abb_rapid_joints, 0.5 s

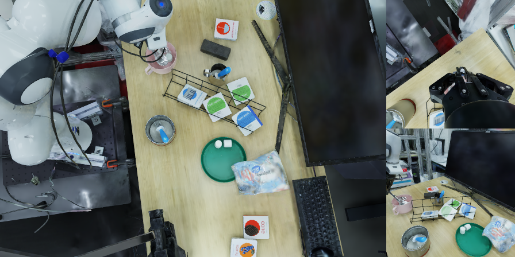R joints 0 7 38 -140 25 139 53, 324 326 146, -28 22 -93, 59 81 1, 17. Camera 431 -224 1226, 3 15 -99, 99 -15 1
MoveAbsJ [-0.3,7.4,37.9,-140.1,24.6,138.8,53.1], vmax, fine, tool0;
g_MoveTo 16.8;

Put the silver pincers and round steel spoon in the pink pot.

MoveAbsJ [1.3,11.7,36.2,-140.0,19.7,143.5,56.8], vmax, fine, tool0;
g_MoveTo 0.0;
